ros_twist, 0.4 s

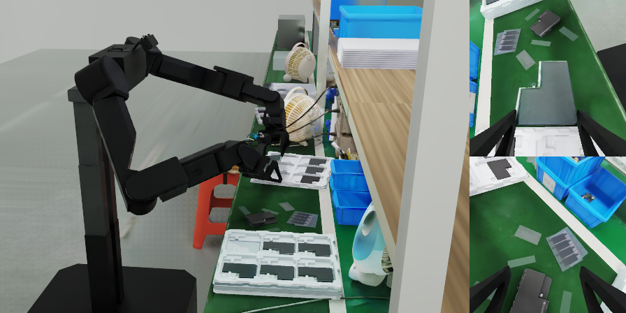R 508 -137 141, 60 43 -68, 71 -68 19, 76. L 502 125 125, 0 -74 -67, -96 19 -21, 65. Camera 579 -1760 805, -11 93 -34, 99 11 0

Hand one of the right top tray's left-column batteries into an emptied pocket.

right_twist: {linear: {x: 0.027, y: -0.112, z: -0.020}, angular: {x: 0.04, y: 0.09, z: -0.35}}
right_gripper: {position: 0.078}
left_twist: {linear: {x: 0.006, y: 0.046, z: -0.012}, angular: {x: 0.06, y: 0.07, z: 0.01}}
left_gripper: {position: 0.052}
